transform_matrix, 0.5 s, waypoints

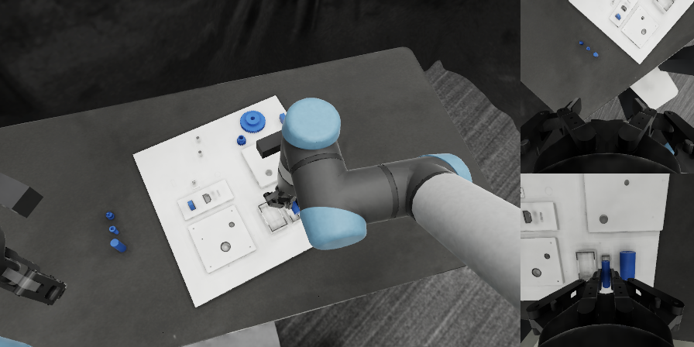R 403 -152 74, 1 0 -100, 18 -98 0, 14. L 323 247 299, -2 0 -100, -66 -75 1, 85. Camera 161 -8 774, 41 -13 -90, -28 -96 0
right matrix: 0.984 0.179 0.006 0.403 0.179 -0.984 0.002 -0.152 0.006 0.000 -1.000 0.074; gripper: 0.014
left matrix: 0.753 -0.658 -0.024 0.323 -0.658 -0.753 0.004 0.247 -0.021 0.013 -1.000 0.299; gripper: 0.085

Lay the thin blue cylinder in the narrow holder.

right matrix: 0.984 0.179 0.004 0.401 0.179 -0.984 0.002 -0.152 0.004 -0.001 -1.000 0.046; gripper: 0.000
left matrix: 0.752 -0.658 -0.024 0.323 -0.658 -0.753 0.004 0.247 -0.021 0.013 -1.000 0.299
